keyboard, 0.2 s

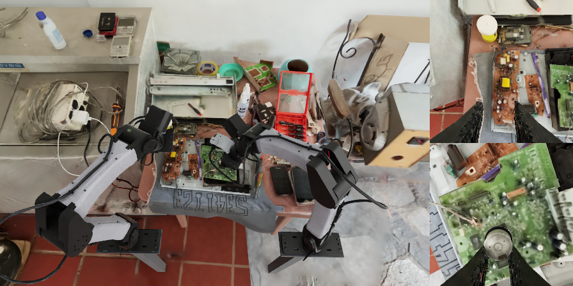R 47 875 461, -37 92 9, 47 10 88, 23. L -173 764 487, 2 83 56, 100 1 -5, 34. Camera 964, 1 85 53, 100 -1 0

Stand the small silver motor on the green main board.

R> f4 x14
